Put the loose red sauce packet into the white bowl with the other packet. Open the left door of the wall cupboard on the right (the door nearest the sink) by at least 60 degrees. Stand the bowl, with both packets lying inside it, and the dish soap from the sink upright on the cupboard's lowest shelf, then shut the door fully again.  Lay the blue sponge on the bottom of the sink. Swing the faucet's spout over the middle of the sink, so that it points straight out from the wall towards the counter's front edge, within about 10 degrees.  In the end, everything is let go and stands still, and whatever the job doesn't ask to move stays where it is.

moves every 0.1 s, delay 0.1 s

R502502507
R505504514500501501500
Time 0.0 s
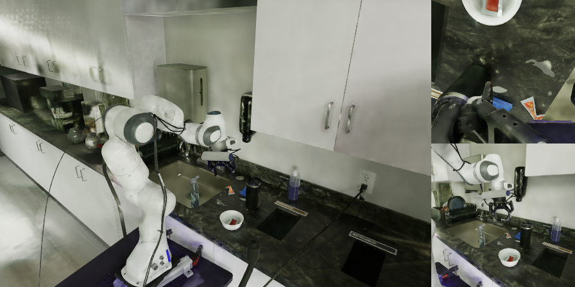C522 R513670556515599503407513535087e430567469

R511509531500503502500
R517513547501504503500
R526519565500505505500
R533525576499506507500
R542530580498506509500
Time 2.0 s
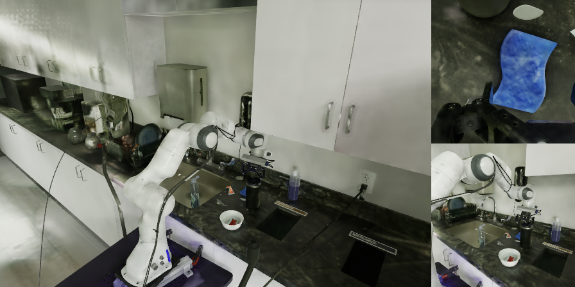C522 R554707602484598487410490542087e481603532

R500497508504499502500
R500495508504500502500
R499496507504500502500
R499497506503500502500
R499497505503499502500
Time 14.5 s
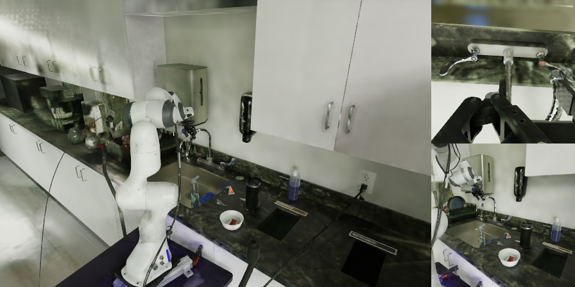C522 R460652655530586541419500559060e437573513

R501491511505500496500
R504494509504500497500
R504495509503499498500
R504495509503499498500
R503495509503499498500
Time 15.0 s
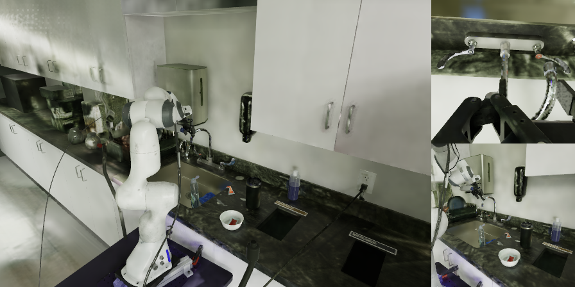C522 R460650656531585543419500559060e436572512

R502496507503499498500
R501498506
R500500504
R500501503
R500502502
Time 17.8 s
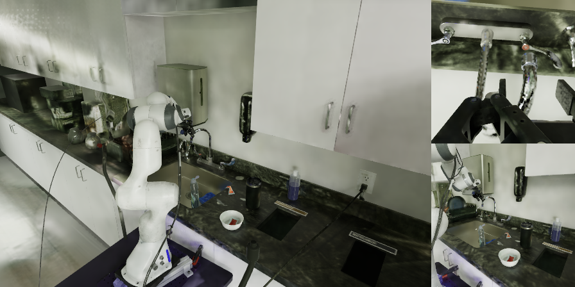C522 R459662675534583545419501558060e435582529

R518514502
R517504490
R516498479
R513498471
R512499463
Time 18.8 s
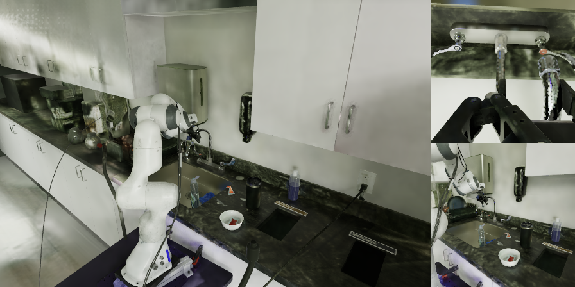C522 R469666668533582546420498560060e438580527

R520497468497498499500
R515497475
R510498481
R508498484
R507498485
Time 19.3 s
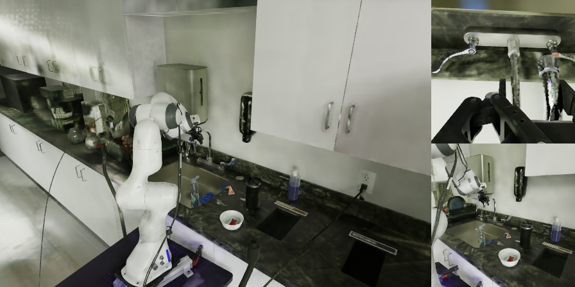C522 R472666663533583545420499560060e439578523

R506498486
R503498489
R500498493
R497499498
R496500501
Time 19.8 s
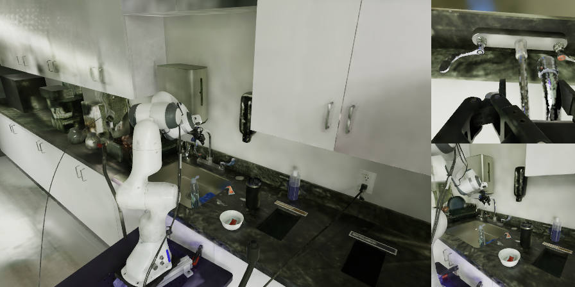C522 R475665659533583544419501559060e439576520

R496501503
R497501504
R497501504
R498501503
R500501503
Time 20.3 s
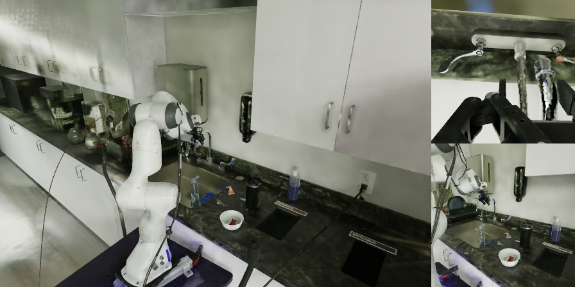C522 R474665659533583545419501558060e439576520

R501501503
R501501503
R501501503
R500501503
R500501503
R500501503
R500501503
R500501503
R495495501
R490490499
R485485489
R482482479
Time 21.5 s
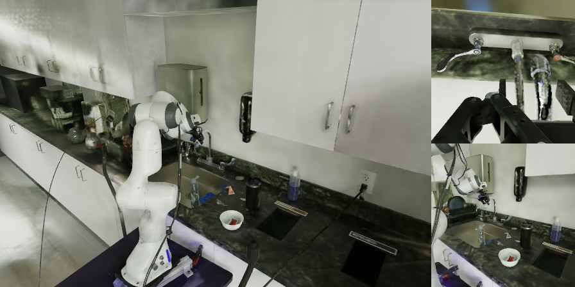C522 R472664660532583545418500557060e439576519

R491486468497499501500
R499491459494498501500
R516504447489494503500
R528514438485491504500
R542524430482487506500
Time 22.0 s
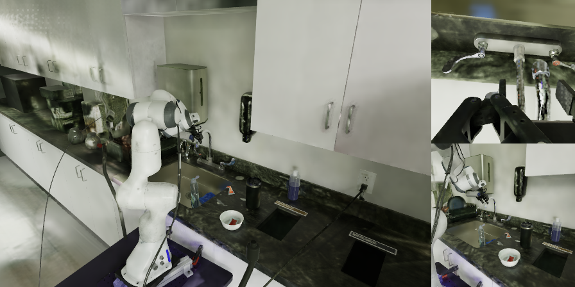C522 R474663651530587540416504554060e440574514

R549529426481484506500
R553534424480482507500
R553536425480480508500
R553538429480479509500
R553540434481478509500
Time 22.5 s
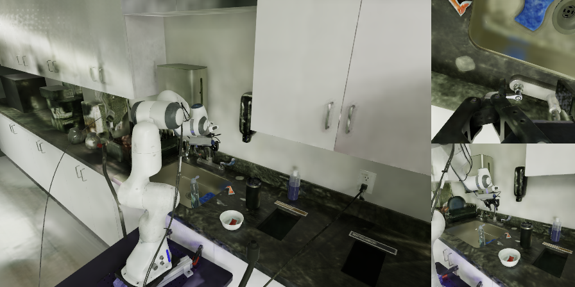C522 R498676626517596520406510532060e446573511

R554543443482477509500
R555548452483476510500
R549547465485479509500
R543545476488481508500
R528546488491487507500
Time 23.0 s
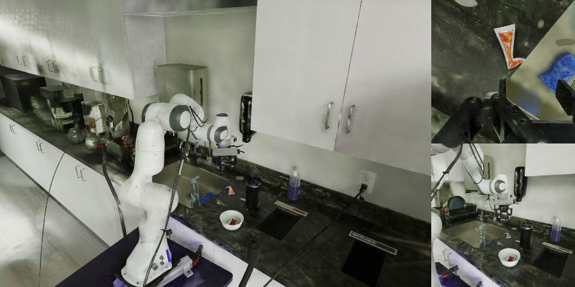C522 R520692606506600501400506503060e453577516

R516547494494490506500
R505541499497494504500
R499534502499497503500
R497519504501498502500
R497507505502499502500
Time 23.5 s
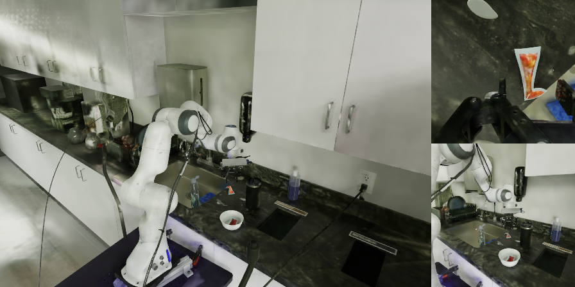C522 R525707603503600494400503496060e459583524

R497499504503499502500
R498496504503499502500
R497497503503499502500
R497498502502500502500
R497498501
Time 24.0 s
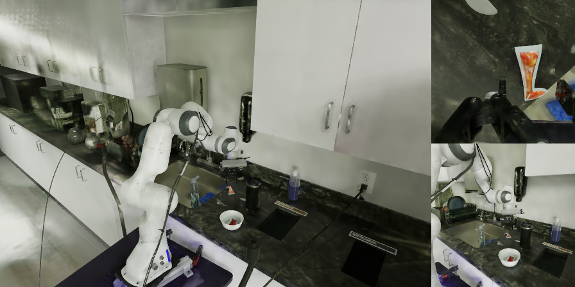C522 R524709604502600495400502495060e460584525

R499498499
R499498499
R500498498
R500498498
R499498499
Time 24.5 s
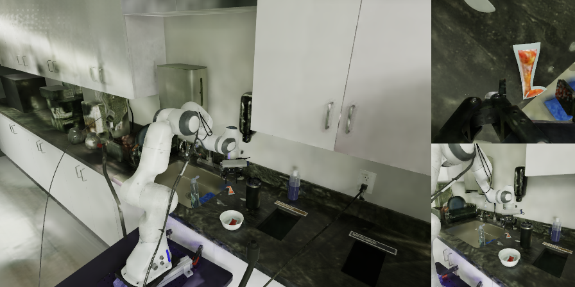C522 R524708604501600496400501495060e460584525

R499498499
R498498499
R498499499
R498499499
R498500499
R498501498
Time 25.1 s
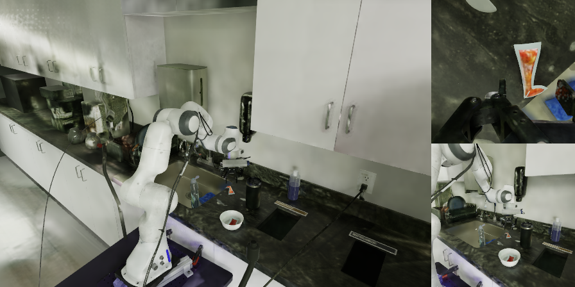C522 R525708605501600496400501495060e460584525

R498501498
R498507498
R498513498
R499522499
R500530501
R501532503
R502533504
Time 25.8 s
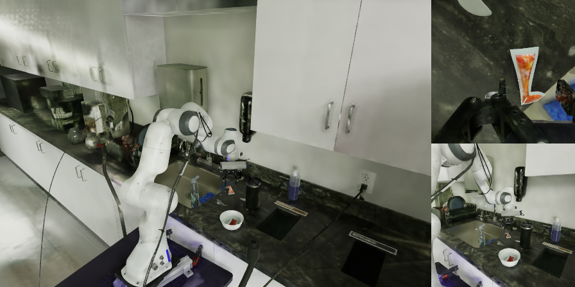C522 R523713603501600496400501495060e460585526

R502530505
R502526506
R502519506
R502513506
R502509506
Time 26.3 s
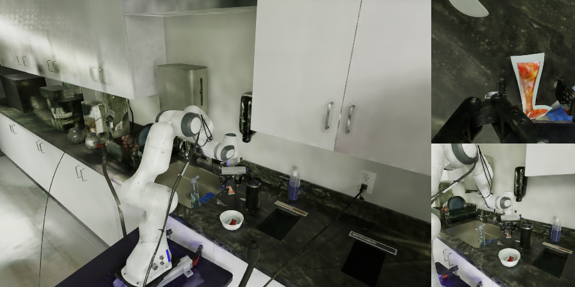C522 R523719603501600495400501496060e461587529

R502508506
R502507506501500500460
R502506505501500500460
R503504504500500500460
R503502502500500501460
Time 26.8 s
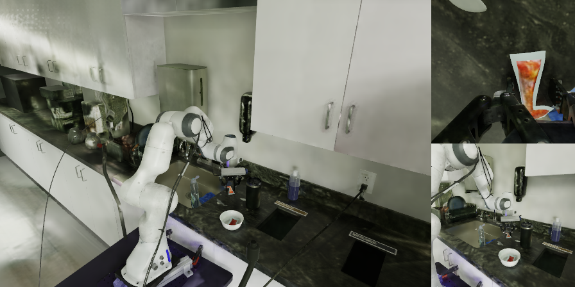C522 R523721604501600496400501495029e462588530

R503501500500500501471
R502501499499500501473
R500494498499500501473
R499486498499500500473
R498470496
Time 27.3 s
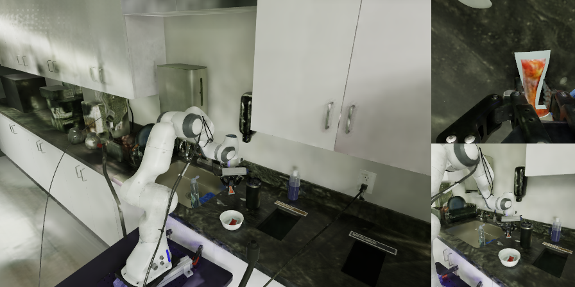C522 R524720605501600497400501495026e462588529

R497455494499501500490
R495451485499503500490
R494450475499504500490
R492457457499508499490
R489464442499511499490
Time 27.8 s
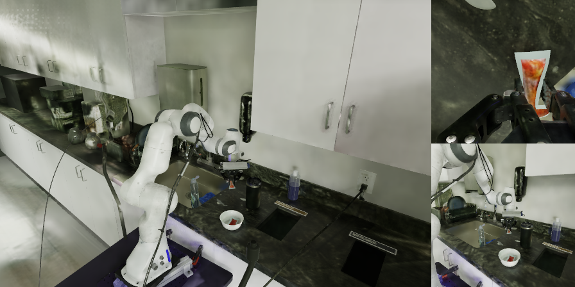C522 R525709604500600497400500497026e460584524

R485468422498515499490
R482468409498518499490
R482468402498520498490
R483470399499520498490
R485477399500521497490
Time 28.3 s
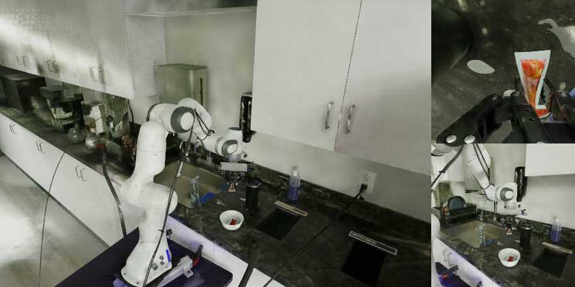C522 R525701577498600495402499517026e455574508

R487484399500521497490
R489491401500521497490
R489496403500521497490
R489498413501519497490
R488498424501517497490
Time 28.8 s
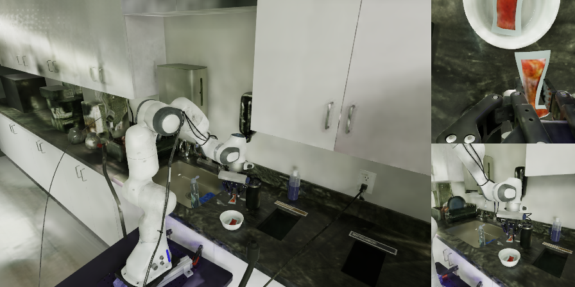C522 R526699542496600494409499542026e448568489

R487500443501513497490
R487503458501510497490
R488512474501507497490
R489520484500504497490
R489527491500503497490
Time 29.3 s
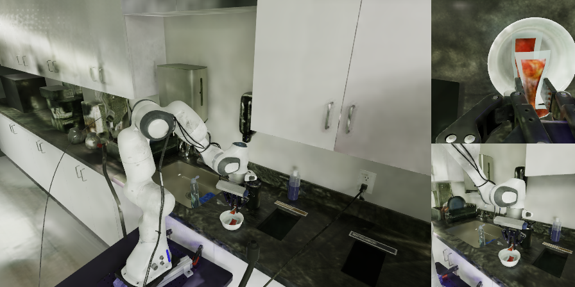C522 R525702526496600497415498552026e446567481

R491532494499502497490
R493533496498502498490
R494531497
R494522499
R494513501
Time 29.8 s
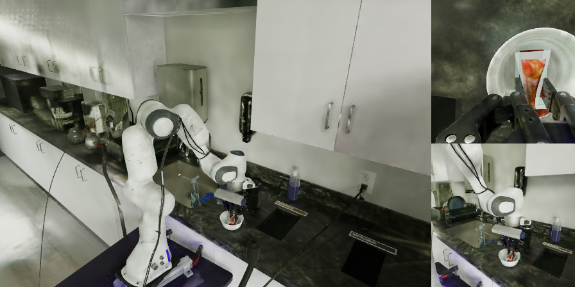C522 R524712524498600495415501553026e449568485

R493505503
R493500505
R493499505
R493499505
R493499504
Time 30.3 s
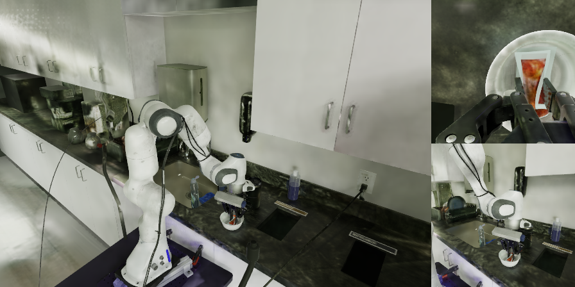C522 R524714524498600494415501553026e451568487

R494499503
R494499501
R496498500
R497497499
R498496499
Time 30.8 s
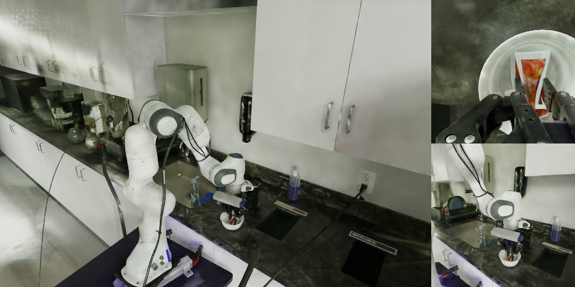C522 R523714525498600495416501554026e451568487

R499497500
R499497500
hold
hold
hold
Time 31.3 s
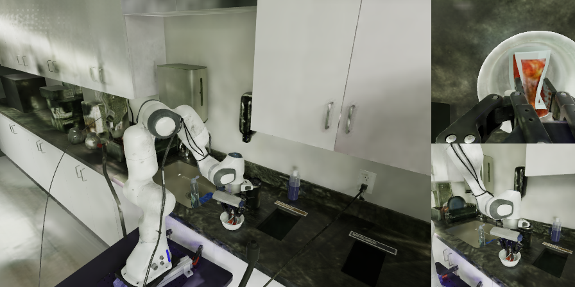C522 R523713525498600496416501554026e450568486

hold
hold
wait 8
R502500499500499500518
R502500499500499500518
R501500499500499500518
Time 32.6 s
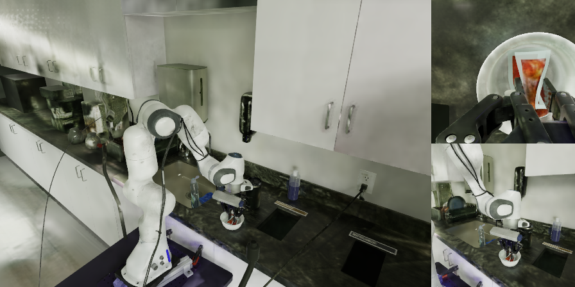C522 R522713525498600496416500554031e450568486

R501501500500499500514
R501492500
R501484500
R503464502501499499500
R504446504502499497500
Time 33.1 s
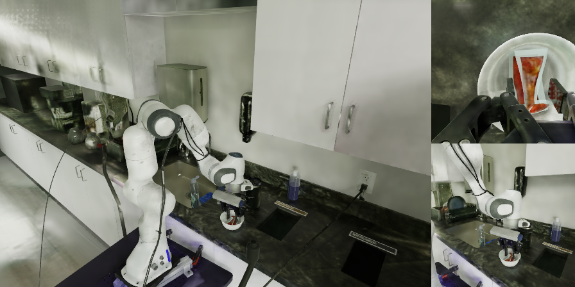C522 R523711525497600495416500554044e447568483

R509429511506501493500
R513420516509503490500
R518414523513505486500
R522413527515506484500
R521421527514506484500
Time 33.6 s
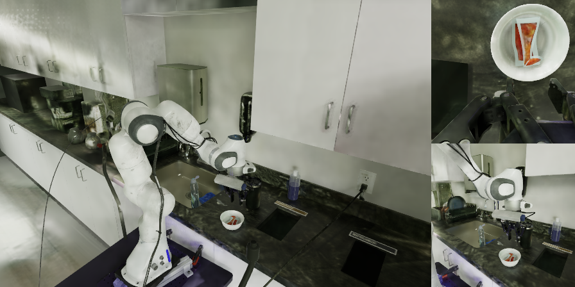C522 R529684532508599508417503556044e436567470

R519430524512505486500
R514449518508504489500
R512464514506503492500
R508481508503503495500
R505491505501503497500
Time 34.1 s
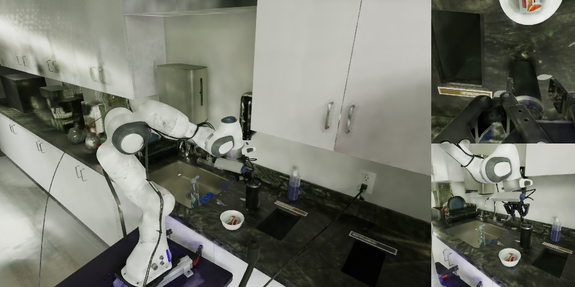C522 R535664539521596520419506559044e427569461

R503497504500502498500
R503498503500502498500
R503498503
R503498503500502498500
R503498503
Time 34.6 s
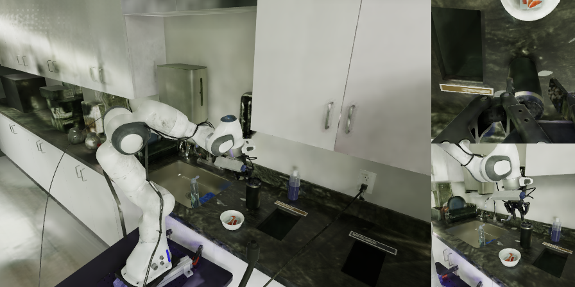C522 R535664539522596520420506560044e427569460

R502499502
hold
hold
hold
hold
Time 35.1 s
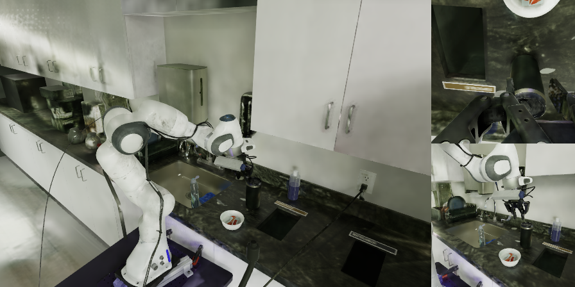C522 R535663540524595519421507561044e427570460

R506490501502500497500e499501495
R522458504506500490500e497505483
R542412505513500481500e495512465
R557360498521501472500e495522442
R541383496519500479500e496521447
R541361479524501477500e500530434
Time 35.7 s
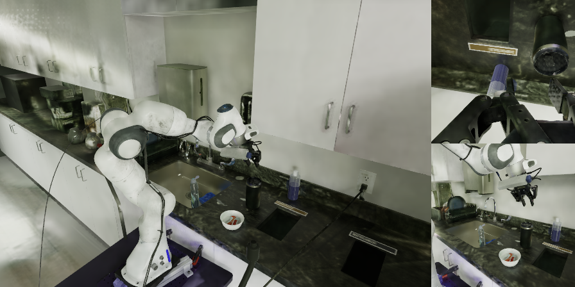C522 R550639541544585529424518563044e426572454

R546347456529503474500e510541425
R536383463523503480500e512534441
R541381440528504481500e523544434
R549392419530505482500e534553433
R539423437524504487500e531543449
